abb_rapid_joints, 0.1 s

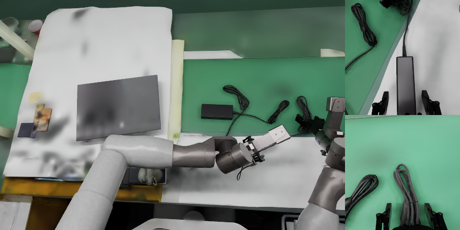R joints -4 14 27 -97 -9 48 31, 454 -455 -11, 70 -7 -71, -11 -99 -1, 61. L joints -58 -3 95 -86 -87 44 38, 320 -236 14, 25 -51 -82, -90 -43 -1, 61. Camera 148 -1 832, 35 11 -93, 4 -99 -10
T_ROB_R: MoveAbsJ [-4.4,13.5,27.4,-96.6,-9.2,47.7,30.5], vmax, fine, tool0;
T_ROB_R: g_MoveTo 60.7;
T_ROB_L: MoveAbsJ [-58.1,-3.0,95.1,-85.6,-87.5,43.9,37.7], vmax, fine, tool0;
T_ROB_L: g_MoveTo 60.8;

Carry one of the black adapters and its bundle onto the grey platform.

T_ROB_R: MoveAbsJ [-4.1,13.7,27.2,-96.0,-9.4,47.5,30.3], vmax, fine, tool0;
T_ROB_R: g_MoveTo 60.5;
T_ROB_L: MoveAbsJ [-57.9,-3.4,95.2,-85.0,-87.4,43.7,37.3], vmax, fine, tool0;
T_ROB_L: g_MoveTo 59.3;
